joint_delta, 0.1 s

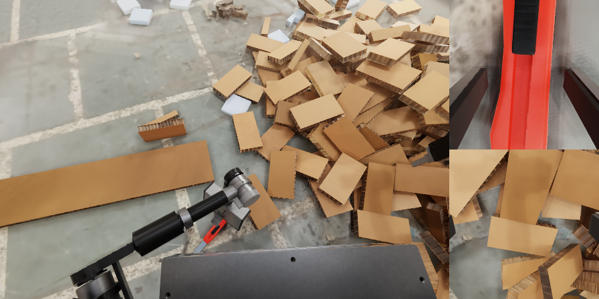R joints 119 -73 -84 -106 15 136 -3, 388 -431 314, 1 -3 -100, 0 -100 3, 82. L joints -103 -94 155 -72 -23 95 159, 291 131 20, -30 12 -95, 65 75 -11, 46. Camera 230 137 822, 40 -4 -92, -5 -100 2

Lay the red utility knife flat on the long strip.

L500500500500500500500488
